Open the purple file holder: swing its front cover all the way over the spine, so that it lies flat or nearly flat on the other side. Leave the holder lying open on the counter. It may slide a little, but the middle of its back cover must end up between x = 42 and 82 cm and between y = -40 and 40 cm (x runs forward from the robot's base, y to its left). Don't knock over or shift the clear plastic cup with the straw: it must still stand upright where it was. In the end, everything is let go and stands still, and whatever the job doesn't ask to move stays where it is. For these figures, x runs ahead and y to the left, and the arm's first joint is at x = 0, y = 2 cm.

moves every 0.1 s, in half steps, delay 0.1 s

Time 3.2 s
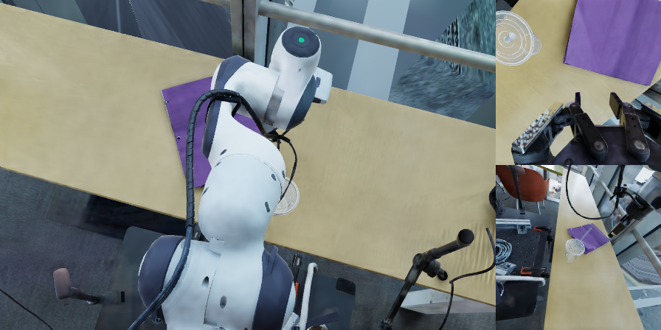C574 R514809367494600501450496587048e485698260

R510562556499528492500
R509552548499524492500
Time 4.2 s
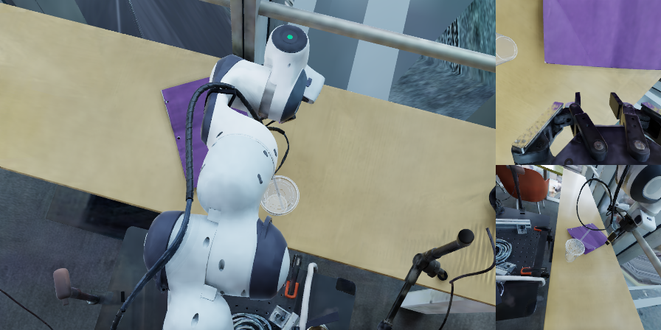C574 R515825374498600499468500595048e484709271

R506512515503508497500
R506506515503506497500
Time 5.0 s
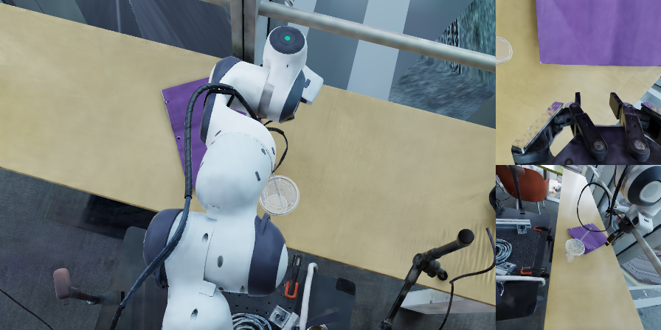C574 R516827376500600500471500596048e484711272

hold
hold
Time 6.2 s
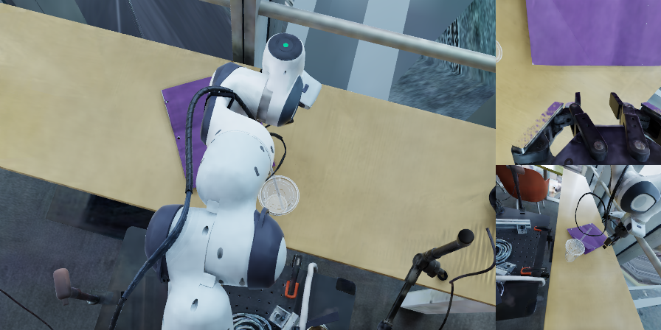C574 R516836376501600500473500596048e484715275

R501582480
R497576480
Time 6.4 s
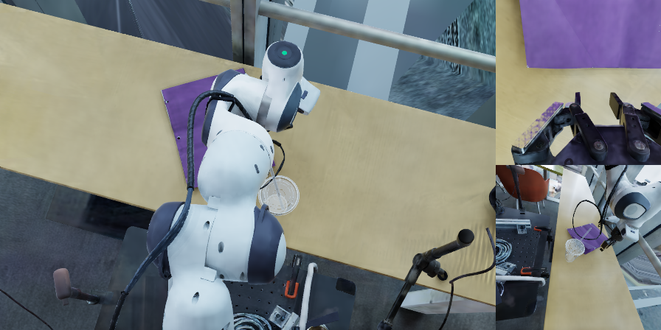C574 R517843375502600500473501596048e484718277

R493572481
R486554484
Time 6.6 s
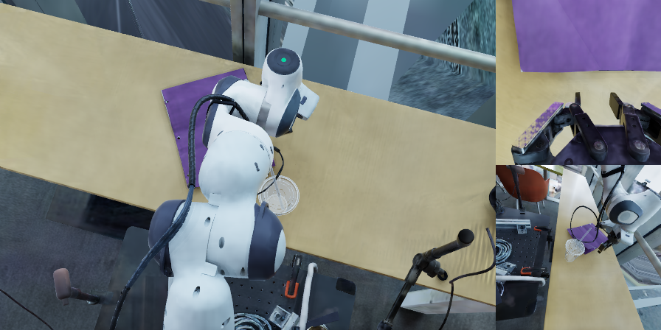C574 R517849374502600500474501596048e484721279

R477538485500496504500
R468518484500496504500
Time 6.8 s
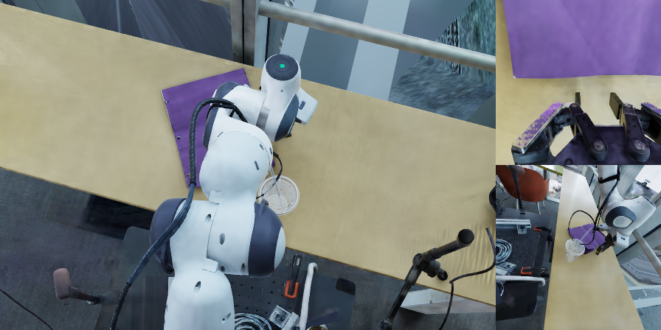C574 R517854374502600500474501596048e484723280

R460504483501496504500
R449498483
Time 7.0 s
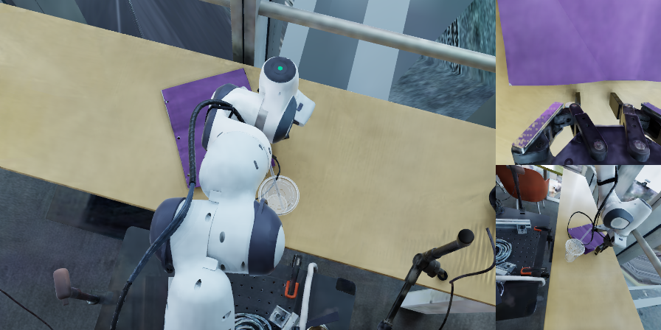C574 R515855373502600499473501596048e483724280

R439496480500500504500
R428496478500504504500
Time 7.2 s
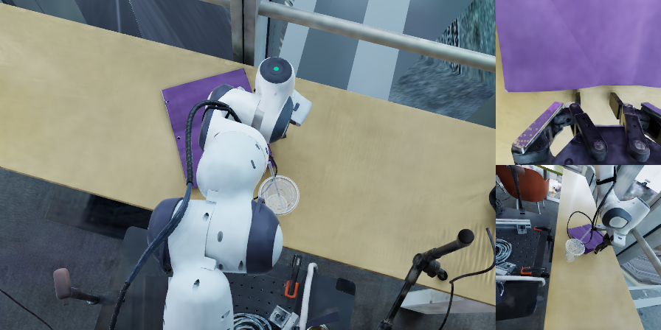C574 R513856374502600500472500596048e482724280

R421496476500506504500
R414496476499508503500
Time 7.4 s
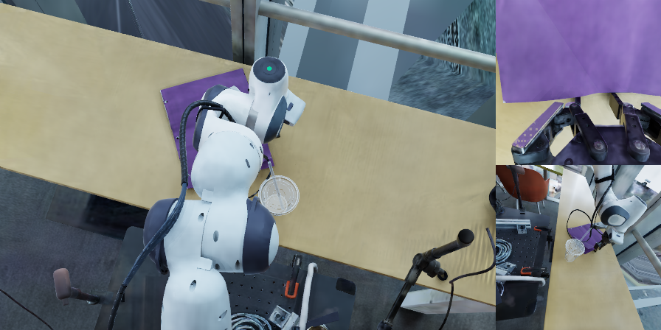C574 R509856374502600501473500596048e481723280

R410496476497508503500
R500500500500500500500
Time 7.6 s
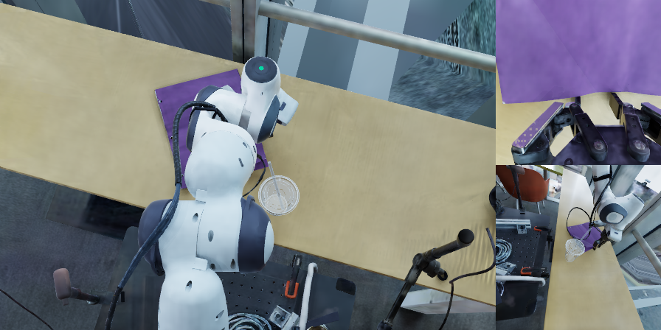C574 R505856375502600501474500597048e479723280

R500500500500500500500
R525500497
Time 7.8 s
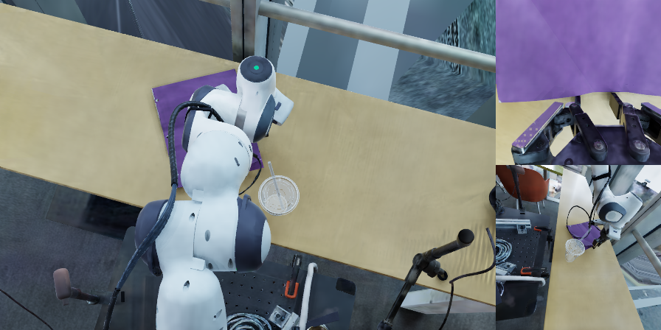C574 R503856375502600501475499597048e478723280

R526500497
R516500498
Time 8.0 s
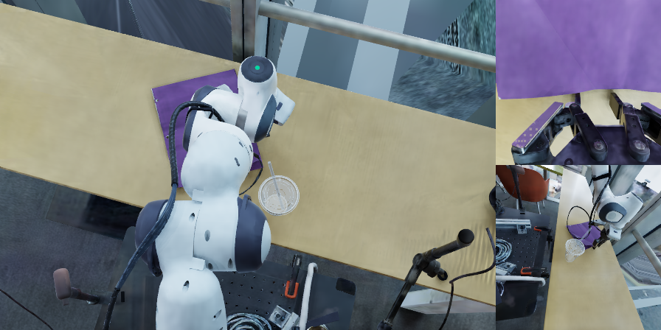C574 R505855375502600501476500597048e478723280

R506502500
hold
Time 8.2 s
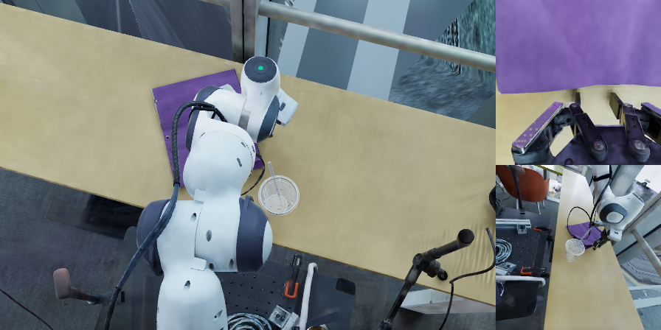C574 R506855375502600501477500597048e479723280

hold
hold
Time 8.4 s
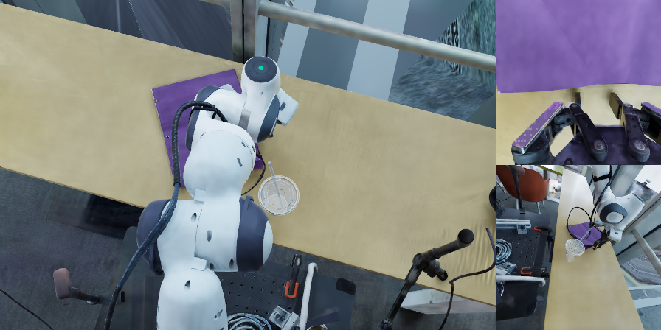C574 R506855375502600501476500597048e479723280

hold
hold
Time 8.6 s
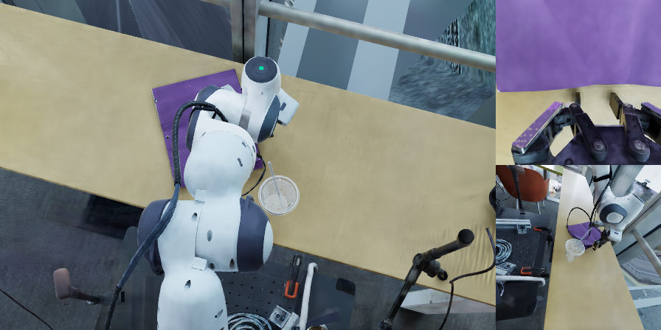C574 R506856375502600501475500597048e479723280

hold
hold
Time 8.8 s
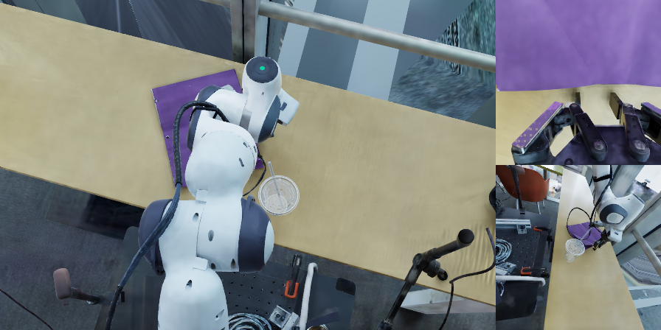C574 R506856375502600501475499597048e479723280

hold
hold
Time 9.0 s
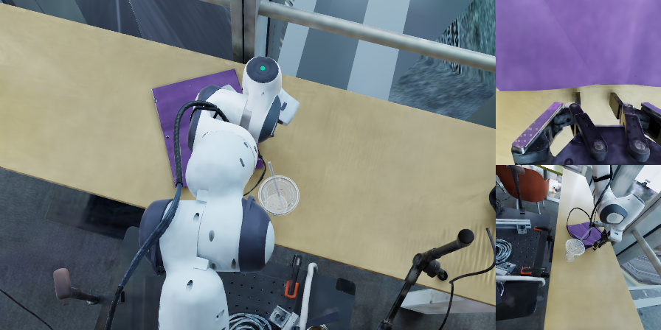C574 R506856375501600501474499597048e479723280

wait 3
R497496493
R494492489
R491490486498500501500
R489488483
R483488478
R480488475496500501500
R477488472
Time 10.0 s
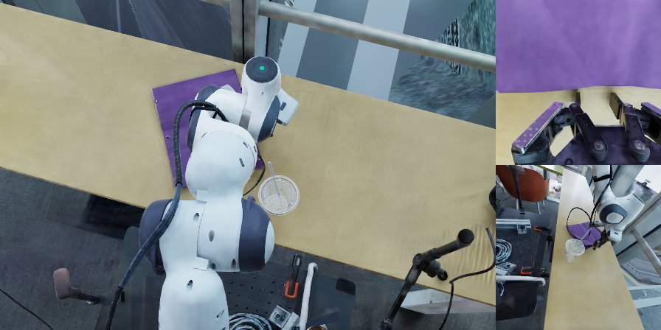C574 R505856375501600501474499597048e479723280

R474488469
R473486467496502501500
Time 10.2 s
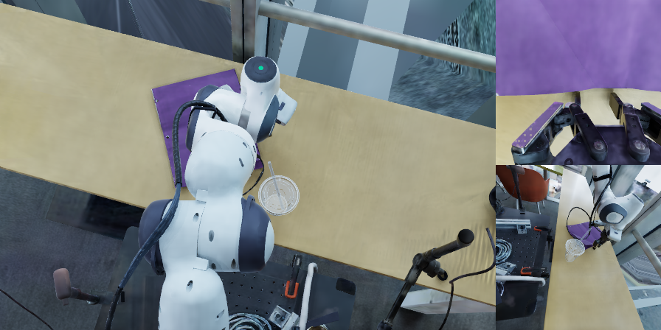C574 R504856375501600501474499597048e479723280

R477488468
R476488470
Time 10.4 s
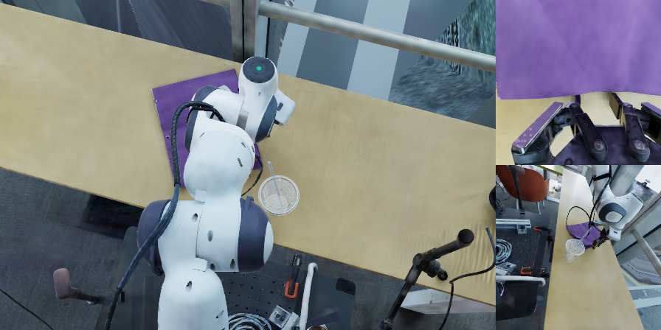C574 R503856375500600501473499596048e479723280

R476488475498506501500
R472488476498506501500
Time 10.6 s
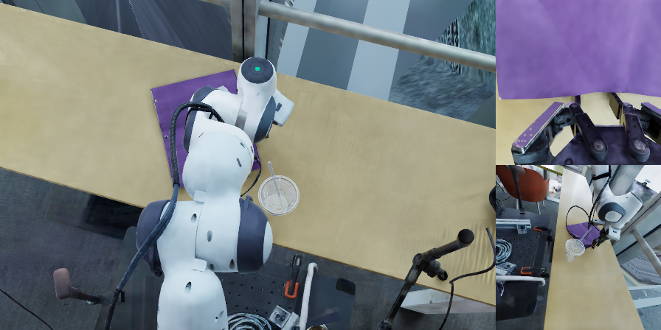C574 R502856374500600500473500596048e478722280

R471488479498508501500
R471488479498508501500
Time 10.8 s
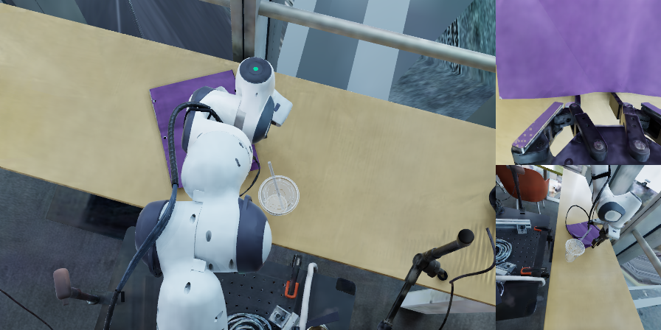C574 R501856374500600500473500596048e478722280

R469488480497510499500
R469488480497510499500
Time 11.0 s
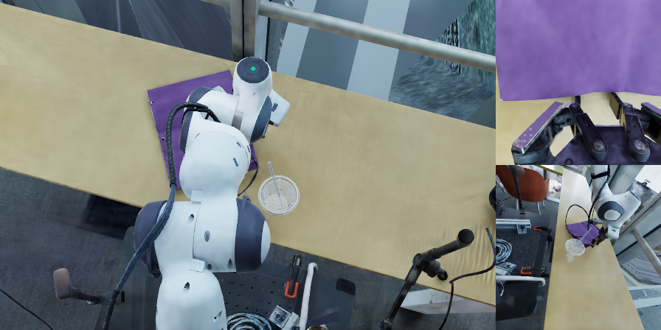C574 R500856374500600500473500596048e477722280

R469488480497510499500
R473488478497508499500
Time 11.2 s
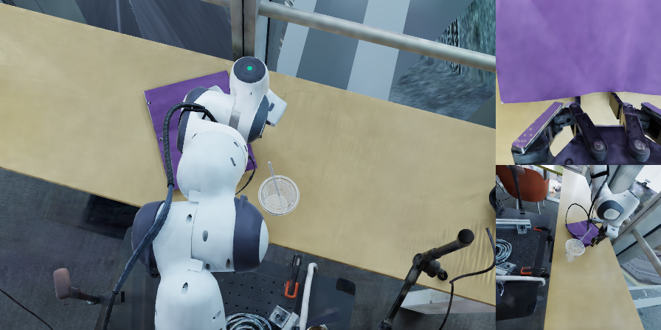C574 R498856374500600500474500597048e477722280

R475488477497508499500
R477488479497508499500
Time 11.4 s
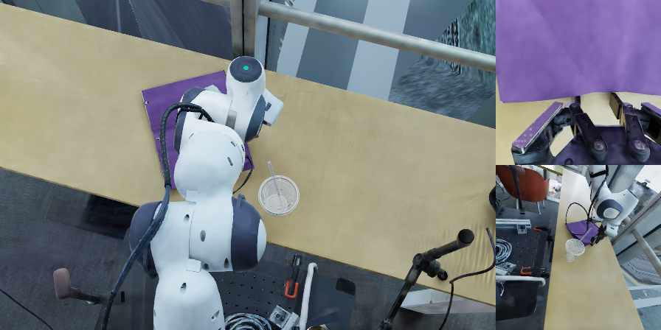C574 R496856374500600500474500597048e476722280

R477488479497510499500
R475488477498510501500
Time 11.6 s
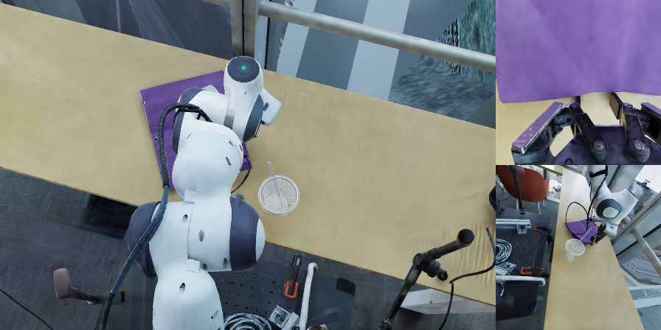C574 R495856374500600500475500597048e475722280

R475488477498510501500
R475488477497510499500
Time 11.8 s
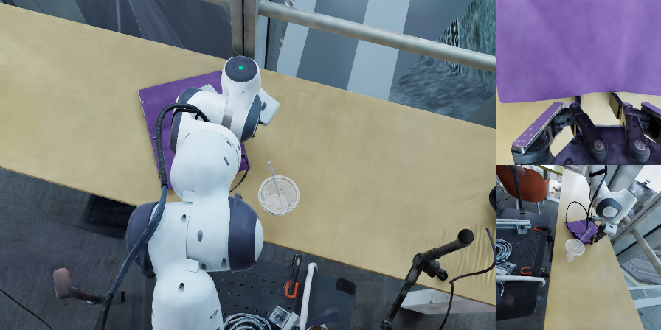C574 R493856375500600500475500597048e475722280

R473488480497510499500
R471488481499510498500
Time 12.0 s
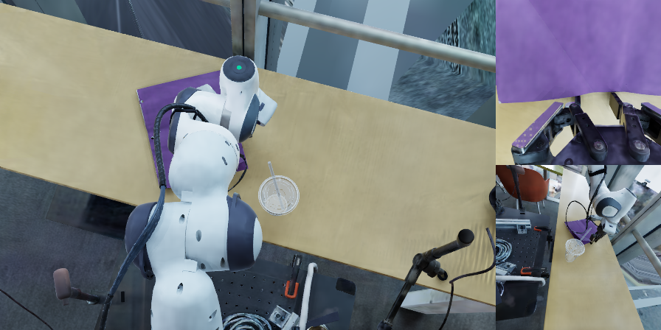C574 R492856375500600500476500597048e474722280

R473488480499508498500
R475488479499508498500
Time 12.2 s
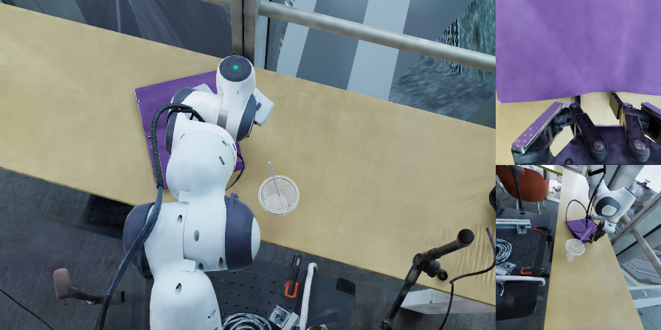C574 R490856375500600500477500597048e473722280

R478488481499508498500
R478488481499510498500
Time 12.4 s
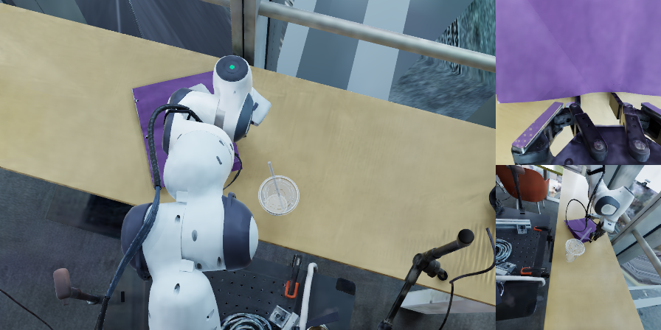C574 R489856375500600500477500597048e473722280

R478488481499510498500
R478488481499510498500
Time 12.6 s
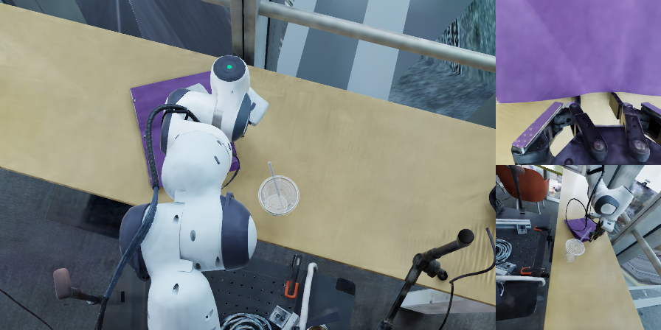C574 R487856375500600500477500597048e472722280

R476488481499510498500
R479488482499510498500
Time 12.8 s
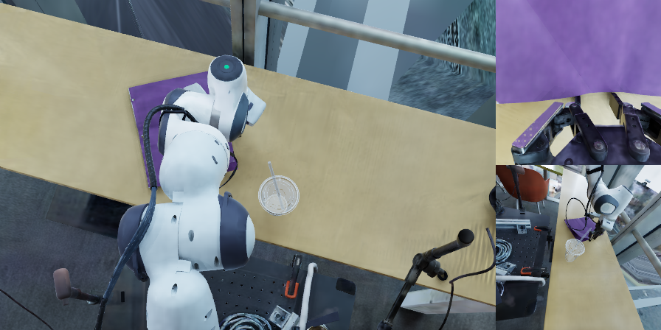C574 R486856375500600500478500598048e471722280

R479488482499510498500
R479488482499510498500
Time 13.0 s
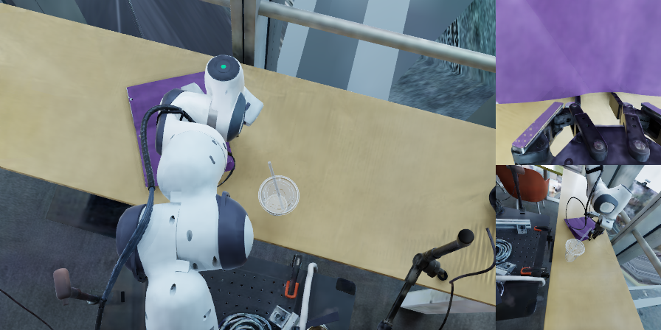C574 R484856375500600500478500598048e471722279

R479488482499510498500
R479488484499510498500
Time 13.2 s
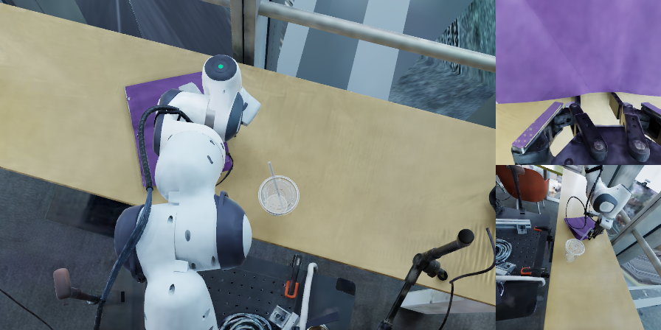C574 R483856375500600500479500598048e470722279

R479488484499508498500
R486488484499508498500
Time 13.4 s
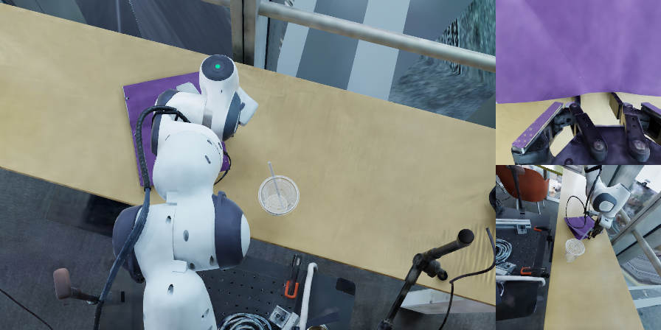C574 R481856375500600500480500598048e469722279

R492488484499508498500
R496488484499508498500
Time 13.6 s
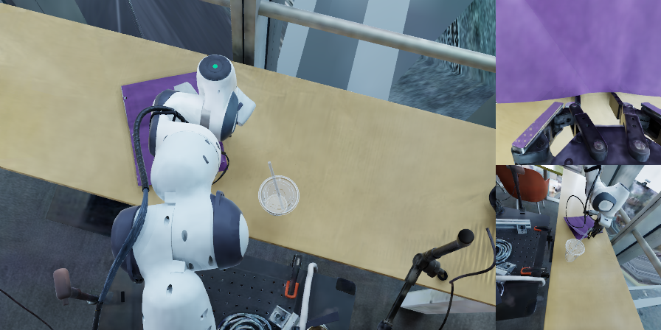C574 R480856375500600500480500598048e469722279

R500488483499508498500
R500488483499508498500
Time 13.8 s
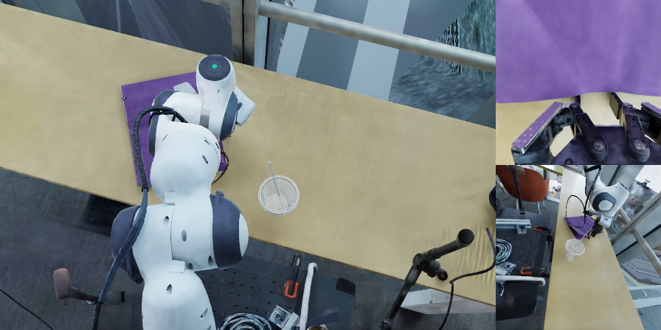C574 R480856375500600500480500598048e469722279

R498488484498506501500
R497490486
